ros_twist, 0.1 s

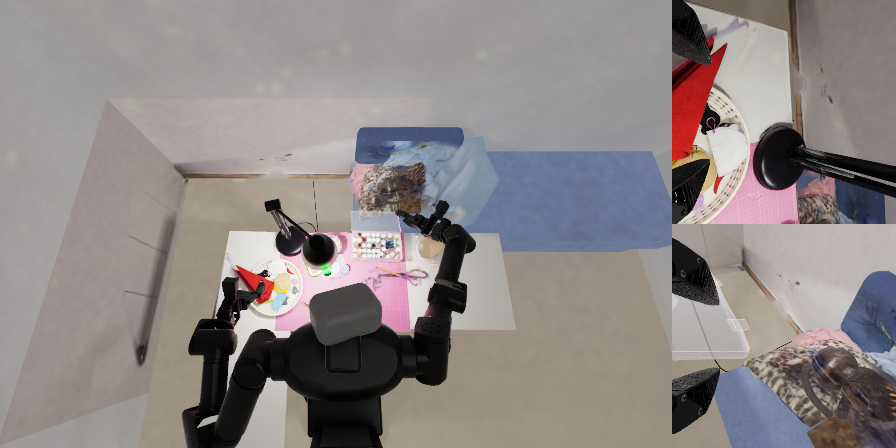R 572 -300 39, 51 48 -71, -31 -67 -68, 63. L 274 370 160, 69 -10 -71, -14 -99 0, 91. Camera 80 8 1394, 32 0 -95, -2 -100 -1

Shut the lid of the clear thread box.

right_twist: {linear: {x: 0.020, y: 0.036, z: -0.034}, angular: {x: 0.01, y: 0.01, z: -0.07}}
right_gripper: {position: 0.064}
left_twist: {linear: {x: 0.000, y: 0.000, z: 0.000}, angular: {x: 0.00, y: 0.00, z: 0.00}}
left_gripper: {position: 0.091}
